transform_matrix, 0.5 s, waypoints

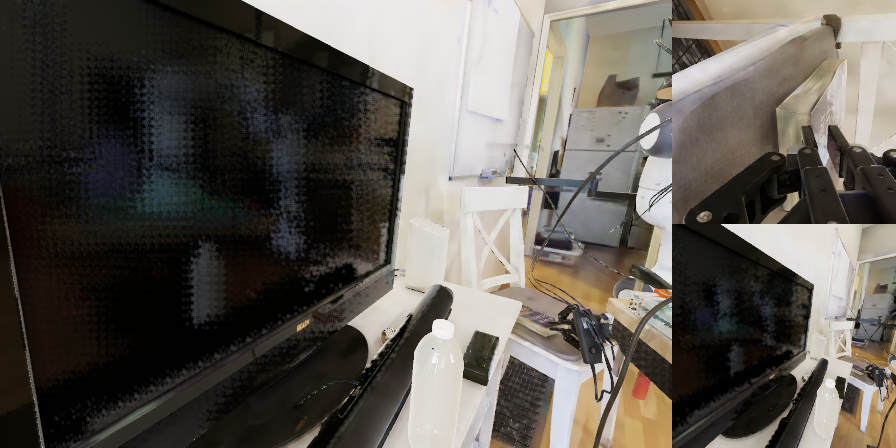R 614 37 -101, 77 45 -44, 38 22 90, 16. Camera -453 505 410, 95 22 -22, 23 -97 4
matrix: -0.504 0.382 0.775 0.614 0.864 0.221 0.453 0.037 0.002 0.897 -0.442 -0.101; gripper: 0.016

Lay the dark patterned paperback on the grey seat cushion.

matrix: -0.500 0.408 0.764 0.623 0.866 0.228 0.445 0.044 0.007 0.884 -0.467 -0.090
